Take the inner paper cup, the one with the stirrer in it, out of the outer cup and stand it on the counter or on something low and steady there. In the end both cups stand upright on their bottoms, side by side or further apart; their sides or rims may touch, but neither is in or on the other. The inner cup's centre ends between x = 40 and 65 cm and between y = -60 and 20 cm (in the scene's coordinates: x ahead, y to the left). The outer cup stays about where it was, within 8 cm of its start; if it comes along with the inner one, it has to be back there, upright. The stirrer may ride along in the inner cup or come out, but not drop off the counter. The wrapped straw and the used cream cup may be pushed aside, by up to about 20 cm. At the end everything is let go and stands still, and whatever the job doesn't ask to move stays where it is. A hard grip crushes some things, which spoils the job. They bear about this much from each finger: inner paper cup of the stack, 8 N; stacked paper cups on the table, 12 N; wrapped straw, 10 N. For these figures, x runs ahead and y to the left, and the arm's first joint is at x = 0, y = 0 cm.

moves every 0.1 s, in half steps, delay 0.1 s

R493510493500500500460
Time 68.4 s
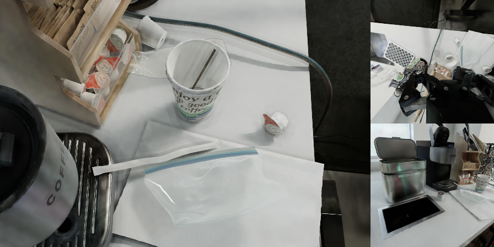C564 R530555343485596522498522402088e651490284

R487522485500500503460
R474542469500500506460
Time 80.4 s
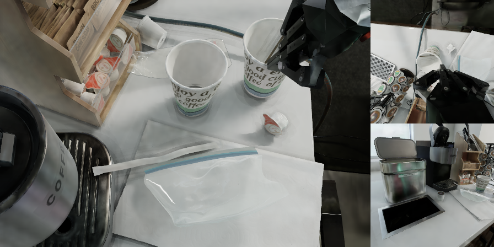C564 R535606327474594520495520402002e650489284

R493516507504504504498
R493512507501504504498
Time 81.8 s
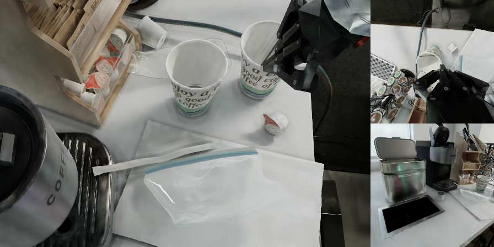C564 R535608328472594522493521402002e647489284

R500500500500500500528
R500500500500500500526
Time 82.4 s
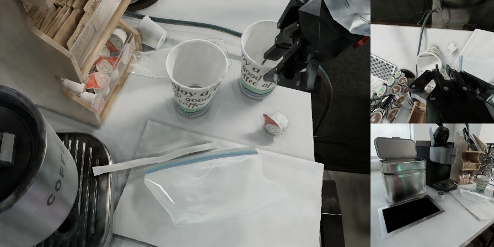C564 R535608328472594522493521402030e647489284

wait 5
R500490500500500500540
R501478499500500500540
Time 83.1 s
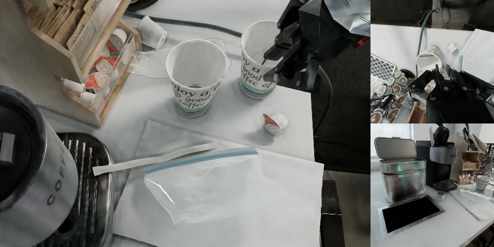C564 R535608328472594522493521402031e647489284

R507450499500500500540
R513424498500500500540
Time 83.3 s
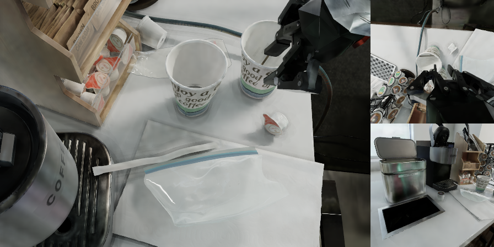C564 R535608329472594522493521402045e648489284

R524402496500500500538
R532392490499498499529
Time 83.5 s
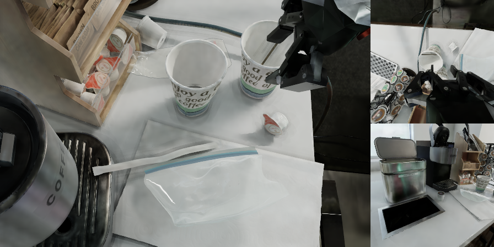C564 R535602330472593523491522403067e652490283

R534408486499496499521
R530428484496496499512
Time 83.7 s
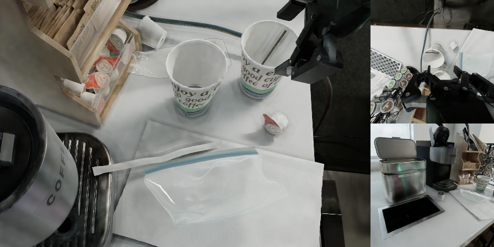C564 R536597330472593524491523403080e657490282

R522456483494494497500
R514478483494494497500
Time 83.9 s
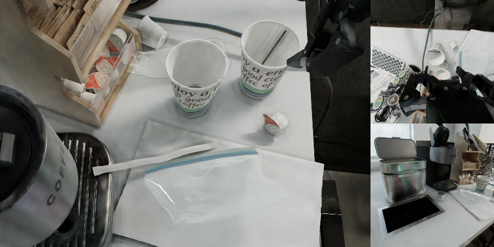C564 R538591330471592525490523403088e662491281

R511490483494494494500
R508496483494494494500
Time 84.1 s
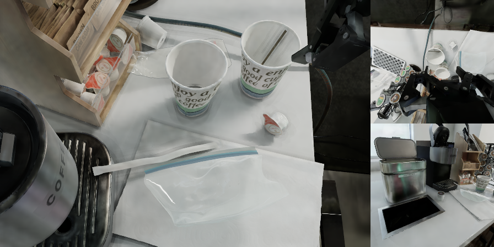C564 R539590330471592525490523403088e663492281

R508496483494494494500
R507494484494494497500
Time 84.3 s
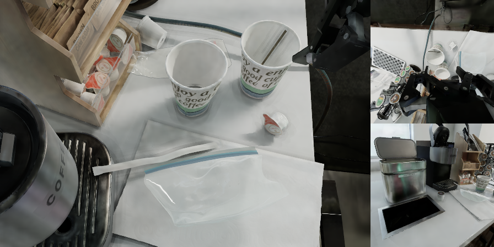C564 R539590330471593525490523403088e664492281

R504492487496494499500
R504490493
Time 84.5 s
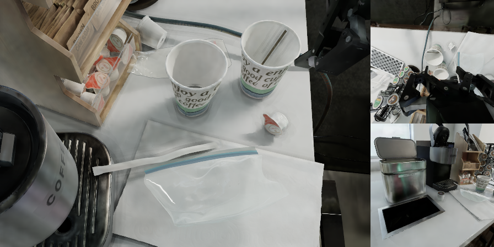C564 R539590329472593523492522403088e664492281

R503494497
hold
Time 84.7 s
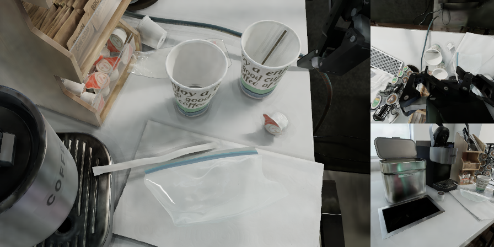C564 R540590328472593522493521402088e665492281

hold
hold
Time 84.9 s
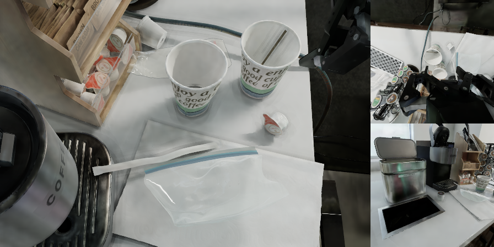C564 R540589328472593522493521402088e665492281

hold
hold
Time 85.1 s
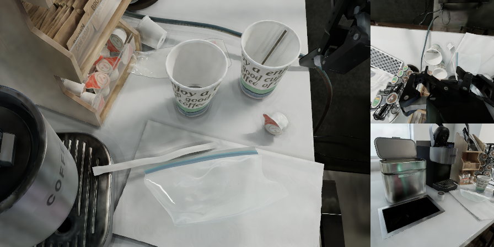C564 R540589328472593522493521402088e665492281

hold
hold
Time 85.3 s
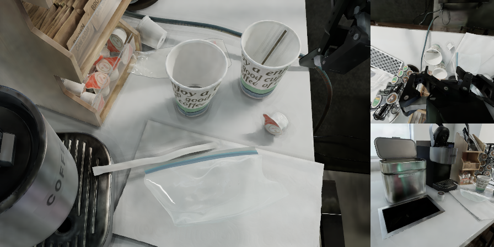C564 R540589328472593522493521402088e665492281

hold
hold
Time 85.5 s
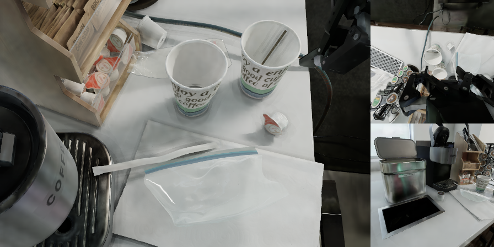C564 R540589328472593522493521402088e665492281

hold
hold
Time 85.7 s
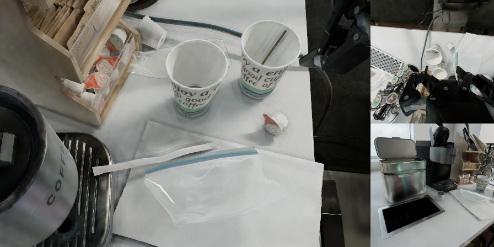C564 R540589328472593522493521402088e665492281

hold
hold
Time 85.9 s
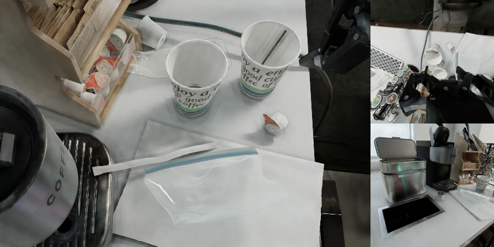C564 R540589328472593522493521402088e665492281

hold
hold
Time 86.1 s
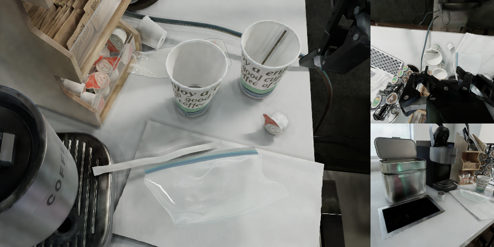C564 R540589328472593522493521402088e665492281

done
